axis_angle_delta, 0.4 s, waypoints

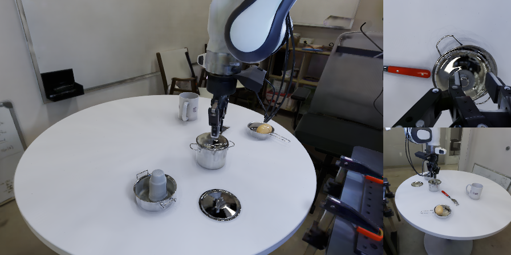R 511 37 111, -2 -1 -100, -30 95 0, 37. Camera 228 539 414, 53 -71 -46, -79 -61 5

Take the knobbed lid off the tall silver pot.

position: 0.8 -0.2 -0.3; rotation: 0.30 -0.90 0.31 0.8; gripper: 3.6
